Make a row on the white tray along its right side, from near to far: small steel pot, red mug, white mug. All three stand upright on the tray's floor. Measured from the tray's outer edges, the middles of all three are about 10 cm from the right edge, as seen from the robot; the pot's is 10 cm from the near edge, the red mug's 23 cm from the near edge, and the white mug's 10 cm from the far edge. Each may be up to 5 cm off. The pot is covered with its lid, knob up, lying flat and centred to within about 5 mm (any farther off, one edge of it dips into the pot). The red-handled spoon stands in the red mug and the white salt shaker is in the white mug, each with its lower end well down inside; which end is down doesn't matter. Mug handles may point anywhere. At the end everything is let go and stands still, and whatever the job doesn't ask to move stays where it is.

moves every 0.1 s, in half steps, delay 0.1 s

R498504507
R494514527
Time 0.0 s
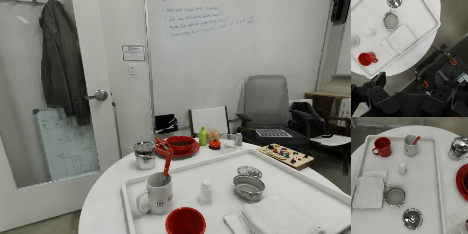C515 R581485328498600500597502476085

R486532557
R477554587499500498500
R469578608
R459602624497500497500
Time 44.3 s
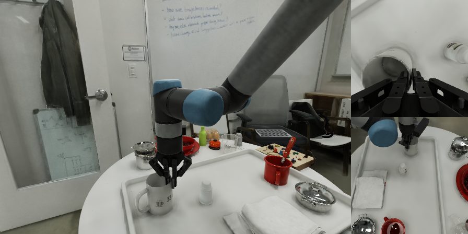C515 R494583364500600500600500490006

R515442508500504500494
R528420516500510500494
R549410529500516500494
R557416535500520500494
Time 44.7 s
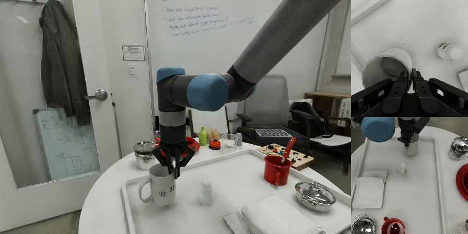C515 R498574366500600499599500487006

R556430533500518500494
R546440527503516501494
R526464515503508501494
R511480507
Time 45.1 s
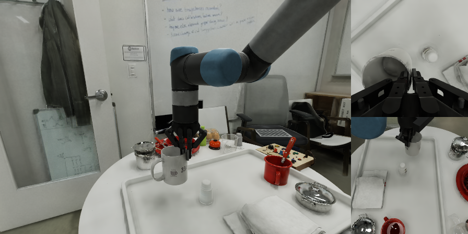C515 R507563371500600500597500476006

R501492502
R499494503
R499494503
R499494503
R500496500
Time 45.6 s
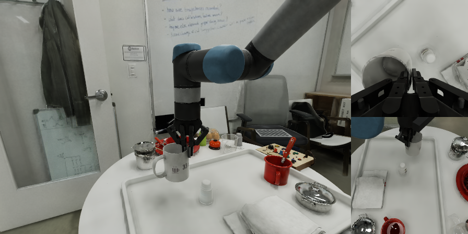C515 R508562371500600500597500476006

hold
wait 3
R517504520500502500494
R569516566500510500494
R642534625500522500494
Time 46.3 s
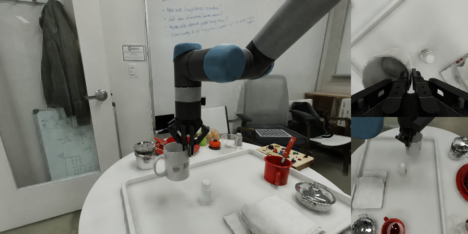C515 R510562374500600500597500475006

R715552665500532500494
R768564672497536499494
R684544606497524499494
R691546587497524499494
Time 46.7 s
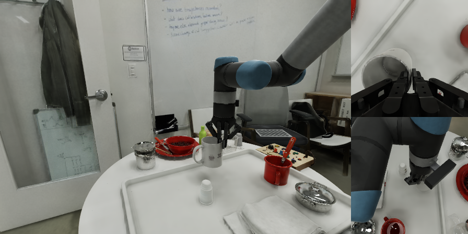C515 R547569401500600500590500457006

R704546575500524500494
R748554582500530500494
R664538543500520500494
R574524515498508501494
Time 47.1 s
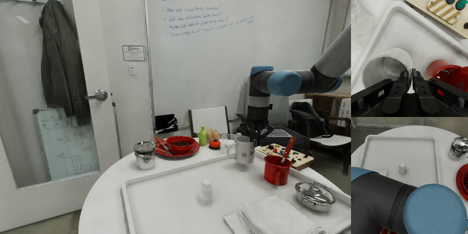C515 R584576415500600501582500443006

R517512501
R499508496
R501508496
R501508496
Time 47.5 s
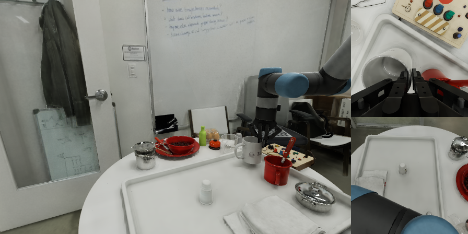C515 R589577416500600500581500442006

R499506498
R499504498
hold
hold
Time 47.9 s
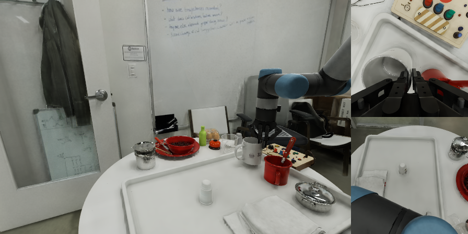C515 R589578416500600500581500442006

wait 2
R500508500
R500516500
R500522500
R500522500
R500518500
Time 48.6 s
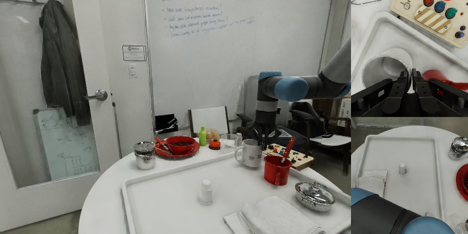C515 R589581416500600500581500442006

R500514500
R500506500500500500531
R500502500500500500531
R500498500500500500531
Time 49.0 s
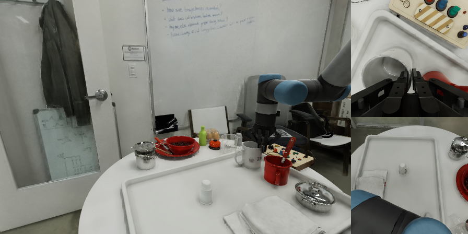C515 R589583416500600500581500442011

R500498500500500500520
R500498500500500500509
hold
R500478500
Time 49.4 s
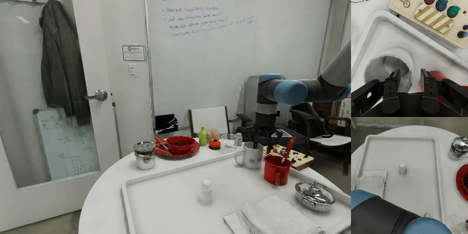C515 R589583416500600500581500442037

R500460500
R487432492500496500508
R474420483500492500508
R463424476502488499515
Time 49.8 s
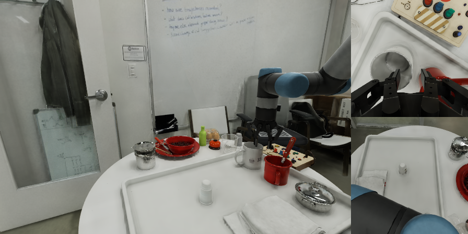C515 R588575415500600499582500443041

R463442476502488499508
R476470482500492500507
R489486493
hold
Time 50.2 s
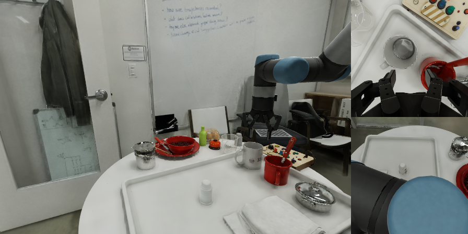C515 R583566412500600500585500448052

hold
hold
R469506487500494500500
R389522453500480500500
R294544397502462499500
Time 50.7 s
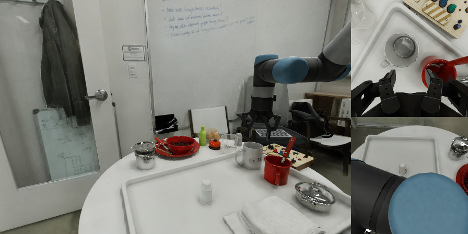C515 R579567410500600500587500450052

R233562343500448500500
R320546380500464500500
R339546368497464499500
R356542363500466500500
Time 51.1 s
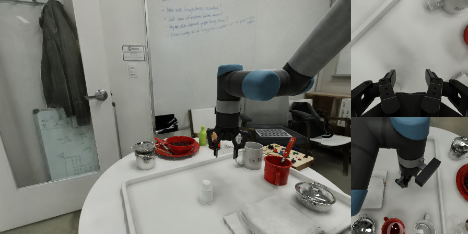C515 R541575388500600500597500474052

R356542354500464500500
R438522429500484500500
R487510479
R501506497
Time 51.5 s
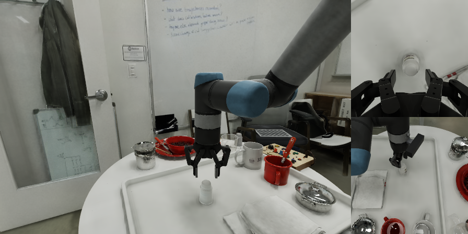C515 R522580369500600500600501490052

R501506497
R502504499
R502504499
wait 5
R500510500
R500520500
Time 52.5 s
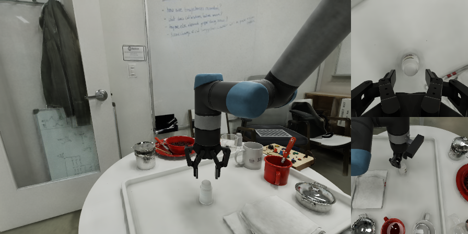C515 R522581369500600500600500490052

R500528500500500500493
R500528500500500500493
R498526501500500500490
R498522501
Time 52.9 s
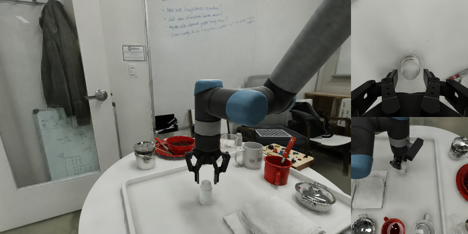C515 R522585369500600500600500490045

R498510501500500500485
R500502500500500500488
R500496500500500500460
R498494501500500500468
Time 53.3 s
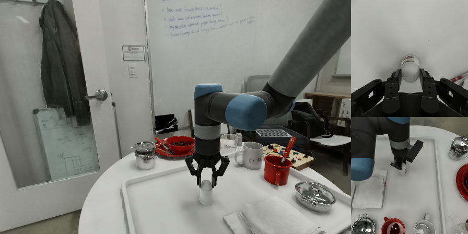C515 R522587369500600499599500490031

R498490501500500500469
R498488501502500499469
R499474503503500501469
R498464501
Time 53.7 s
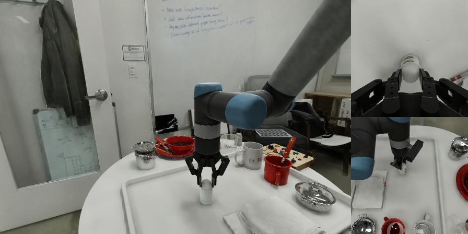C515 R522587369500600500599499490031

R513436515501504502490
R527418525500508500490
R544406541500512500490
R547408544500514500490
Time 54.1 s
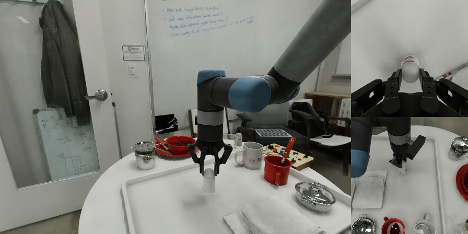C515 R525576372500600499599500487031

R553410548503514501490
R551410549503516501490
R551412549503516501490
R552412551500516500490
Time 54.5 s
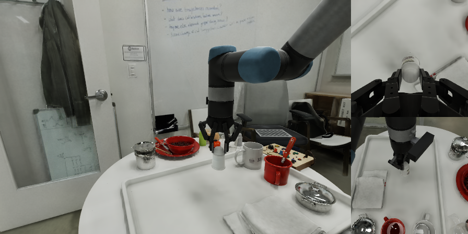C515 R535561380500600500597500477031

R545422543500512500490
R537434537500510500490
R519460519
R507478510
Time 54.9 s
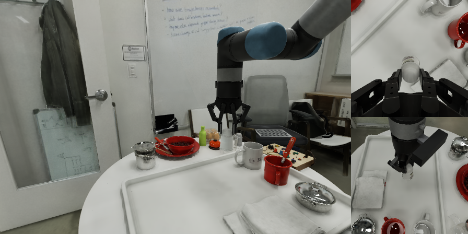C515 R542549387501600499595499470031

R501492502
R501492502
R501492502
R500494500
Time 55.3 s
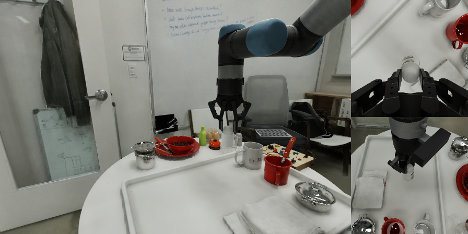C515 R543548387500600499595499470031

hold
hold
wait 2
R540510548500512500490
R643530648500536500490
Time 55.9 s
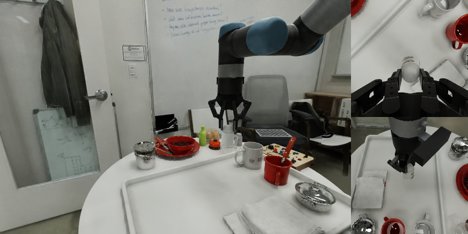C515 R544547388500600499595500469031

R746552725500558500490
R691542660500542500490
R642534598500530500490
R554518533500510500490
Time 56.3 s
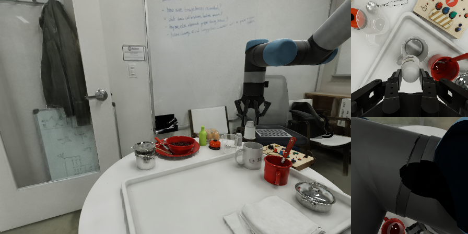C515 R576553418500600500584500445031

R542514527500508500490
R497506499
R499504498
R499504498
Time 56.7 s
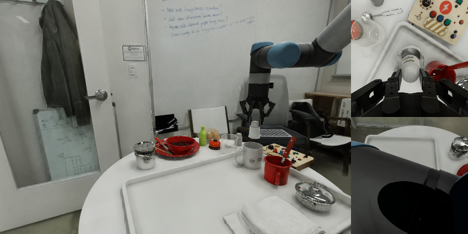C515 R582555421500600500581500442031

R497504499
R498504501
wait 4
R500510500
R500520500
R500528500
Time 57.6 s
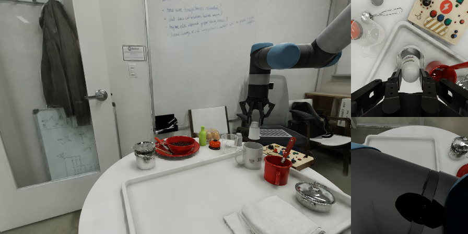C515 R582556422500600500581500442031

R502530499
R501530497
R501530497
R501530497
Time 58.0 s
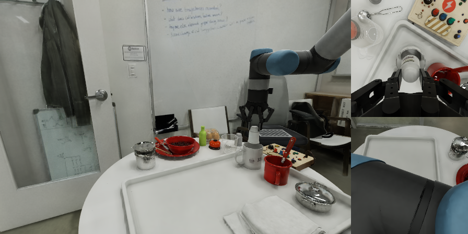C515 R582561422500600500581500442031

R501532497
R501532497
R501532497
R501530497
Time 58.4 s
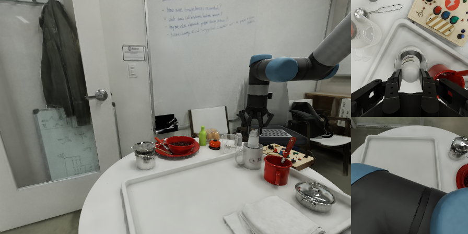C515 R582566422500600500581500442031

R501530496
R501530497
R501532497
R501532497
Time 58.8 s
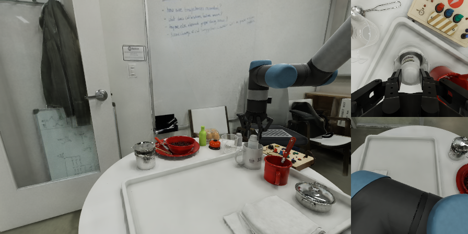C515 R582571422500600500581500442031

R501530497
R501530497
R501530497
R501530497
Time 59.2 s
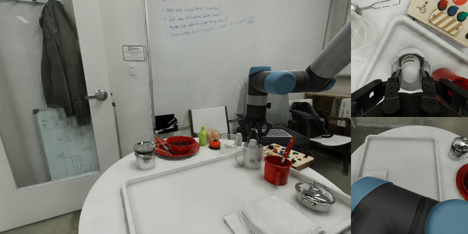C515 R582576422500600500581500442031

R501530496
R501524496
R501518497
R501510497498500501514
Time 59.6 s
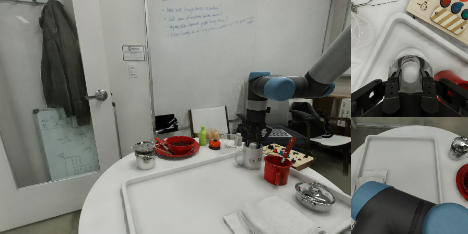C515 R582581422500600500581500442031

R501506497498500501508
R499500498500500500508
hold
hold
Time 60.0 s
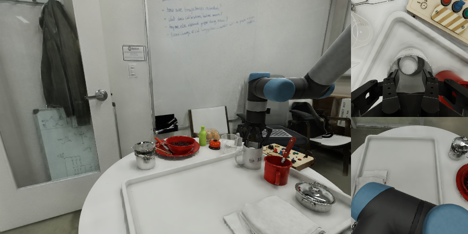C515 R582581421500600500581500442040

R502498499
R502476499
R500454500
R500432500
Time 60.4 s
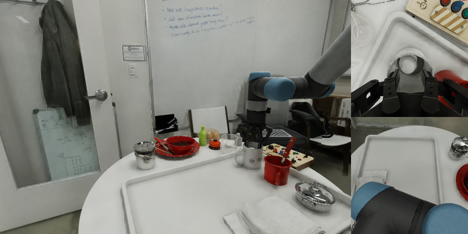C515 R582580421500600500581500442039

R501426502
R501448502
R501474504
R501494502
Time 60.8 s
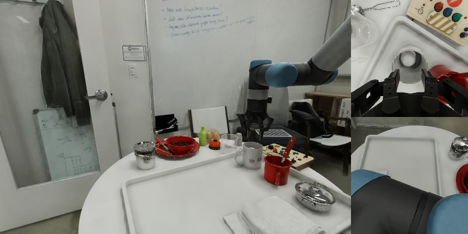C515 R582570421500600500581500442039

R501494502
R501494502
R501494502
R501496502
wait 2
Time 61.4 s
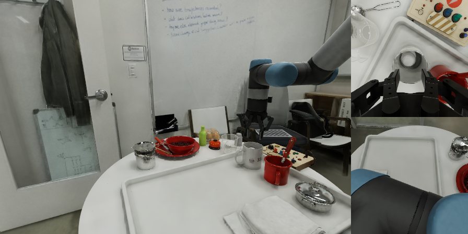C515 R582569421500600500581500442039

hold
R497476497
R493456492
R472430465500500500520
R454424439500500500520
R439420420500500500537
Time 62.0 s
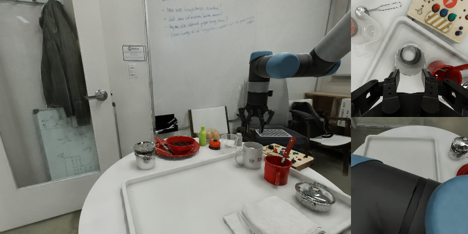C515 R580560418500600500581500442045

R441424420500500500525
R452440433498500501527
R462452447498500501518
R478478471498500501509
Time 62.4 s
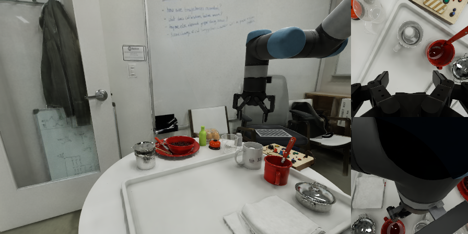C515 R570547405500600500581500442080

R489492485
R496504495
R497504497
R497504499
